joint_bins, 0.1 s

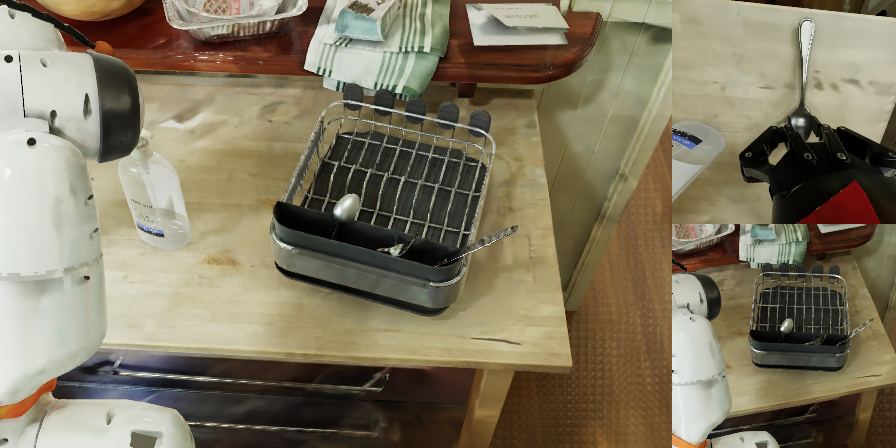R joints 24 38 23 -115 -22 143 37, 382 427 18, -10 -4 -99, -40 91 1, 39. Camera -130 -340 1050, 57 25 -78, 40 -92 0

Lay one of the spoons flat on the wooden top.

128 128 128 128 128 128 128 154
